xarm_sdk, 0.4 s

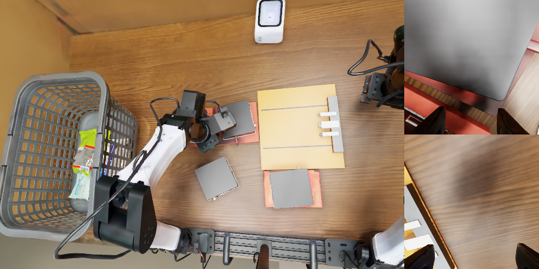R 388 -286 111, 0 0 -100, -26 -96 0, 64. L 319 161 37, 12 -19 -97, -87 -50 -1, 40. Camera 145 -11 858, 21 24 -95, 4 -97 -24
right.set_servo_cartesian([387.8, -286.4, 111.3, -180.0, 0.1, -15.3])
right.set_gripper_position(533)
left.set_servo_cartesian([319.2, 161.1, 37.3, -179.4, -12.9, -60.1])
left.set_gripper_position(329)

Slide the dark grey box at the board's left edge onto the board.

right.set_servo_cartesian([387.8, -286.3, 111.3, -180.0, 0.1, -15.3])
right.set_gripper_position(525)
left.set_servo_cartesian([346.4, 167.9, 33.6, -179.2, -8.2, -79.2])
left.set_gripper_position(514)
